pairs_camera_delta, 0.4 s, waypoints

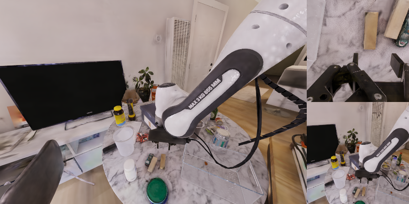R 55 242 515, 2 89 45, -99 -6 16, 56. Camera 527, -3 -90 -44

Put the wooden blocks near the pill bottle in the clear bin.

position x=+4 y=+47 z=+23 rotation rx=-0.1 ry=+0.1 rz=-0.2 grip=+1
